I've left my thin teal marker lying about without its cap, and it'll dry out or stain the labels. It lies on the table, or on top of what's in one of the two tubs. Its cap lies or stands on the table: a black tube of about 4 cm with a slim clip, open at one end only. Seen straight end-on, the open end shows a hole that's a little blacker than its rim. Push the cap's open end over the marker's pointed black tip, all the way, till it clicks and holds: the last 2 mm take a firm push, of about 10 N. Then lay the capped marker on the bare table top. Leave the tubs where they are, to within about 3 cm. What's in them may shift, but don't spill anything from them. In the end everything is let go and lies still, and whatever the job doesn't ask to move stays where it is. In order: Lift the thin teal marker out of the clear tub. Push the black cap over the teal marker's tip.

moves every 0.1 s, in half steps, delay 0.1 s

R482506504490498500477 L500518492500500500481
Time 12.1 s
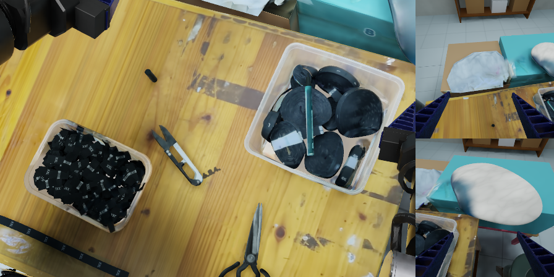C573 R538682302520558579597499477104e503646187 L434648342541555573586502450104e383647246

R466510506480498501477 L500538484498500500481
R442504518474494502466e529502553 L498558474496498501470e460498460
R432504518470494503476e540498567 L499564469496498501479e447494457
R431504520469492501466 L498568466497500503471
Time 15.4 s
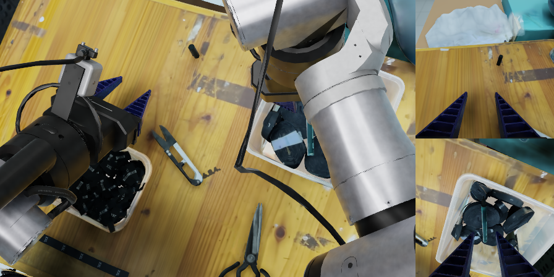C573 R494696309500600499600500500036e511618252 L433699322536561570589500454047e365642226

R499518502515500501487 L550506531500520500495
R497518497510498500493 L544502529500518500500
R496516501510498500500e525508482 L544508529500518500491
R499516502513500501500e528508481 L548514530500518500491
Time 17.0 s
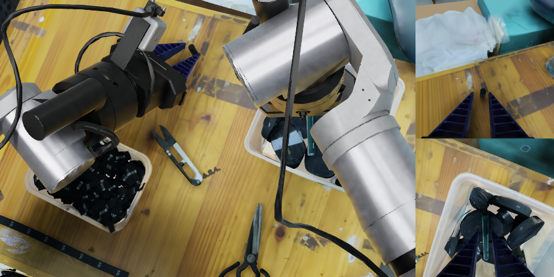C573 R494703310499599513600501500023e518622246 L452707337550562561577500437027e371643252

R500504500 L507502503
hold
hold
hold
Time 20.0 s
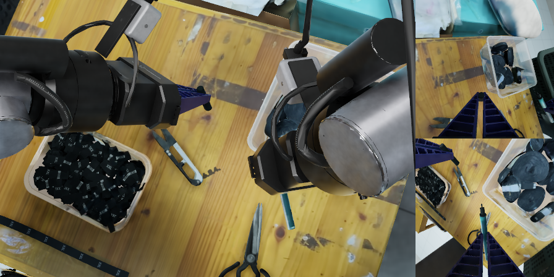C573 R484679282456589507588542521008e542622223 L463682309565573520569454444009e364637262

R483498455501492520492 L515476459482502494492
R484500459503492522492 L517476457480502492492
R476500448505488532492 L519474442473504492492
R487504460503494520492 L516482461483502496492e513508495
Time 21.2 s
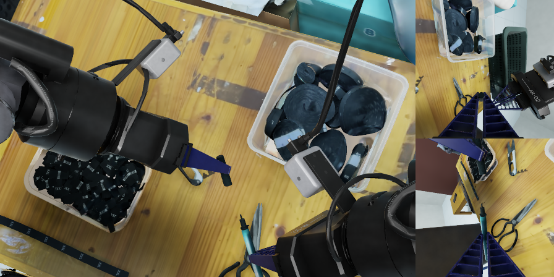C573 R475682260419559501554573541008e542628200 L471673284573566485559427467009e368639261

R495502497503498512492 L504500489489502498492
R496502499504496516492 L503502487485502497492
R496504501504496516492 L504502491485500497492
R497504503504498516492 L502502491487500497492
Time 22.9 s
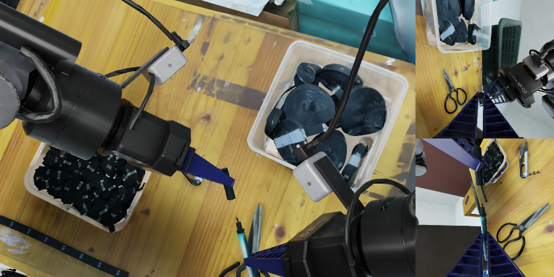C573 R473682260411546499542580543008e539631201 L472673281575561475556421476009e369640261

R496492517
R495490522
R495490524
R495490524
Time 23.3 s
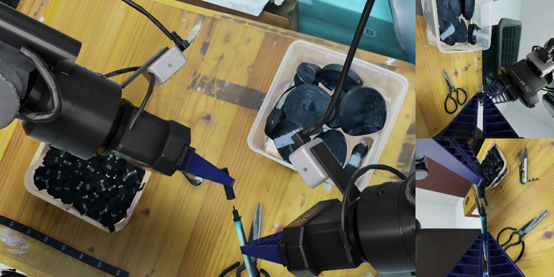C573 R473681263411546499542580543008e539631205 L472673281575561475556421476009e369640261

R496490526
R496490526
R495488530
R495490524
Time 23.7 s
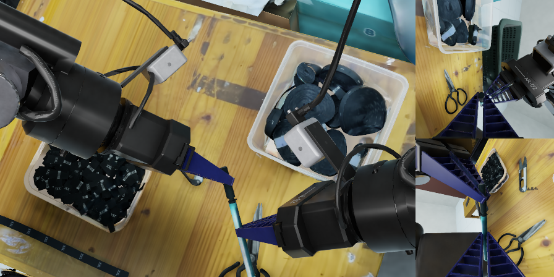C573 R472678268411546499541580543008e538631209 L471673281575561475557421476009e369640261

R496490526
R495490522 L501500494
R496492517 L502500491
R495492515 L502500491
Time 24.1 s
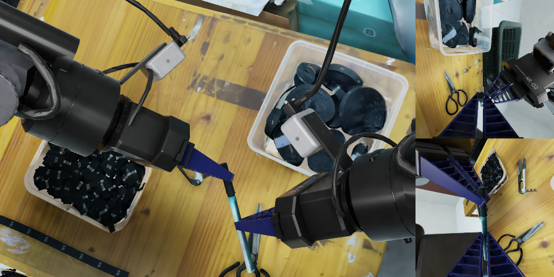C573 R472678270412547497542581542008e538631212 L471673282575562477557421476009e369640261

R496494509 L502500489
R499498504 L502502489
R500500500 L502500489
R500500498 L502500491
R501502496 L501500494
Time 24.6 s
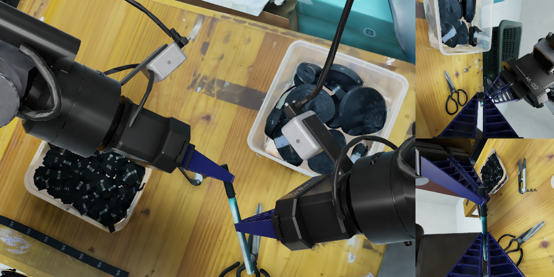C573 R472678269412547498542581542008e538631211 L472673282575562476557421475009e369640261

R501502498 L501500496
hold
hold
hold
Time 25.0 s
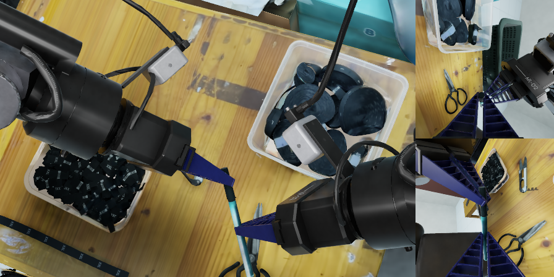C573 R472678268411546498541581543008e538631210 L472673281575562475557421476009e370640261

hold
L500498500500500500526
L500498500500500500526
L499500502500498502518
L495504505
L480490511
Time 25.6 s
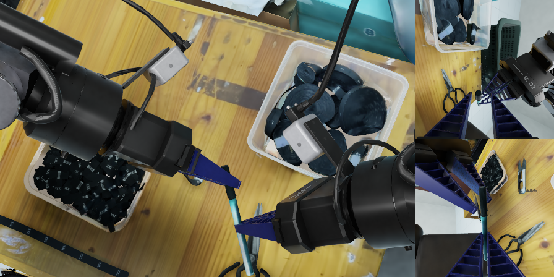C573 R472678269411546499542580543008e538631210 L472673280575561475556421476033e369639262

L465478518
R509510496500500490493 L455466529
R517522492501500477493 L450462534
R509516494500498484493 L467476526
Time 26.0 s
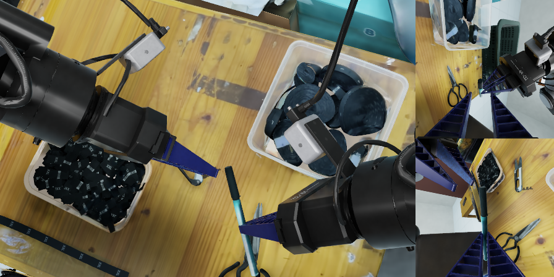C573 R473680269414552500547578543008e539630209 L465667284575561475557421477033e365637263

R514520491499498480493 L471478525
R528534489499500467493 L464468529
R532536486502498463493 L473480527
R530536487501496461493 L493496512
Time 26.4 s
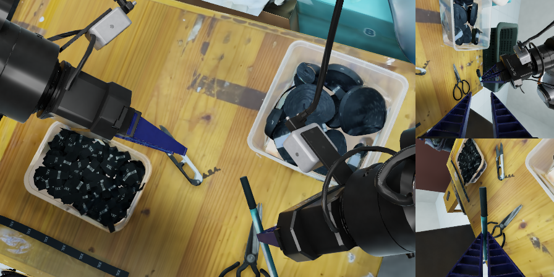C573 R479686266427568499562567542008e542628208 L458662289575561475557421476033e361634265

R530536487499496461493
R530536487500498463493
R531536484500498463493
R529534485500496463493
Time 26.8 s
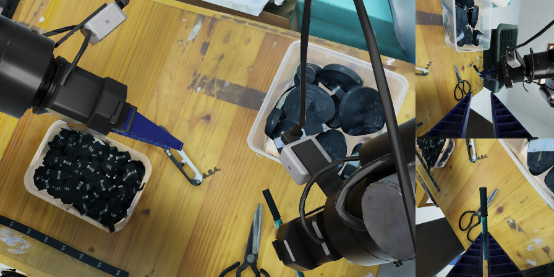C573 R486695264450586498578546542008e544626209 L458662290575561475557421476033e361634266

R526534488500496463493
R522534489499498461493
R516532490498498464493
R511528493499496467493
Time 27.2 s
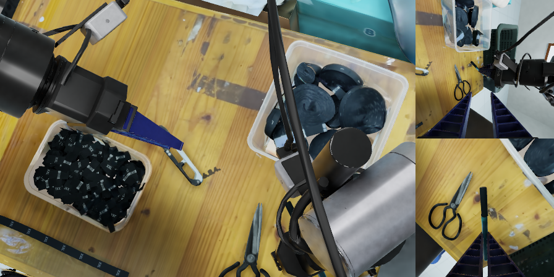C573 R493703261477597497588522542008e542626213 L458662290575562475557421476033e361634266

R507518496499498478493
R503516495498498484493
R506518499500498482493
R501516496498498484493
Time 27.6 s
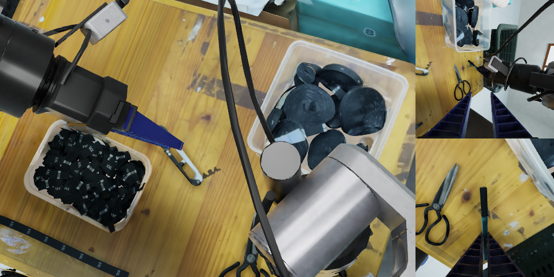C573 R495707261494600497590506543008e538628218 L458662290575562475557421476033e361634266

R501514498499500488493e493494524
R502514500501500494493e503488520
R504512501
R504514499
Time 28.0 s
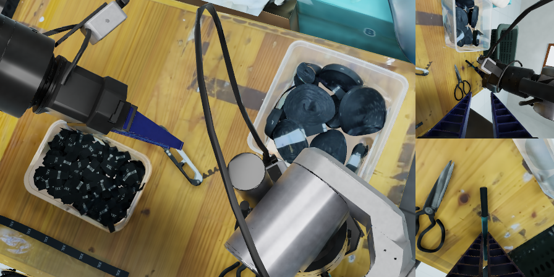C573 R495710260501600497590500543008e536628221 L458662290575562475557421476033e361634266

R500510500
R500506498
hold
hold
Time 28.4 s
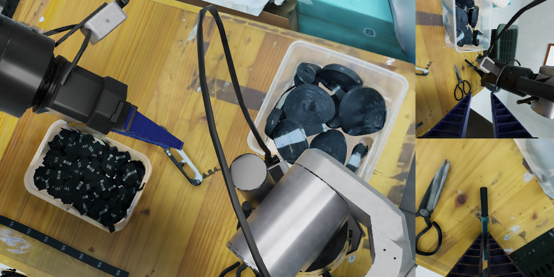C573 R495711261501600497590500543008e536628221 L458662290575562475557421476033e361634266

hold
R500502498498500500521
R500500500498500500521
R498498500500500500515
hold
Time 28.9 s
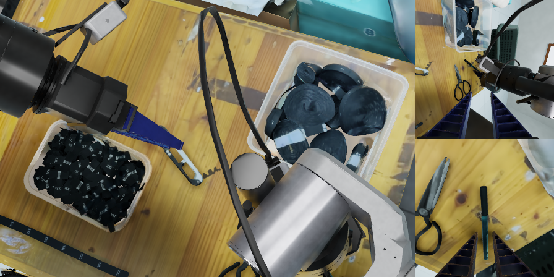C573 R495711260501600496590500543027e536628222 L458662290575562475557421476033e361634266

R498490500e509486512
R500480500e514482515
R503456505
R499438504
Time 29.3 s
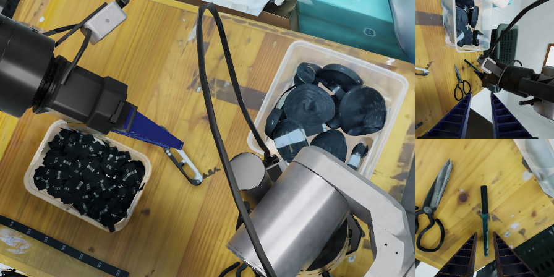C573 R495707260501600495590501543028e538626224 L458662290575562475557421476033e361634266

R498440509
R499448506
R501470504e515472519
R501490504e512478516
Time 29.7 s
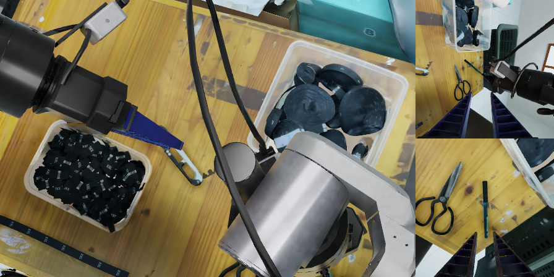C573 R495697260501600496590501543028e540623225 L458662290575562475557421476033e361634266

hold
hold
hold
hold
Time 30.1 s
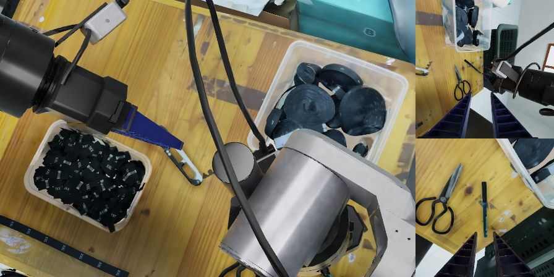C573 R495697261501600496590500543028e541620227 L458662290575562475557421476033e361634266

hold
hold
hold
hold
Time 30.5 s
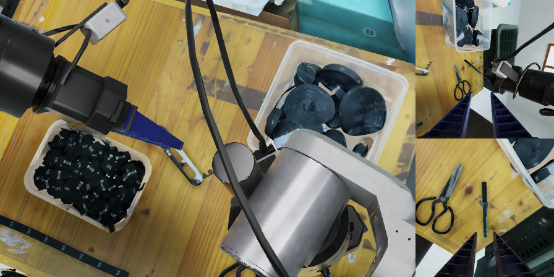C573 R495697261501600496590500543028e541620227 L458662290575562475557421476033e361634266

hold
hold
hold
hold
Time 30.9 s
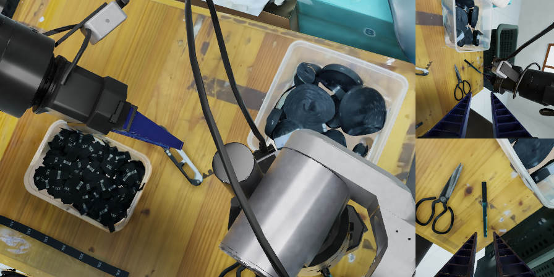C573 R495697261501600496590500543028e541620227 L458662290575562475557421476033e361634266

hold
hold
hold
hold
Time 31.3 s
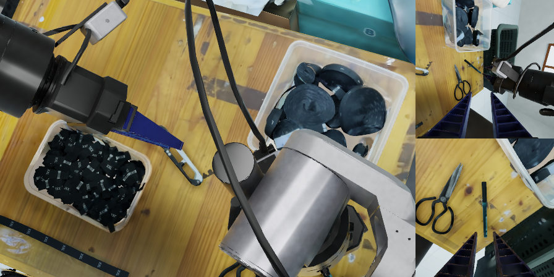C573 R495697261501600496590500543028e541620227 L458662290575562475557421476033e361634266

done
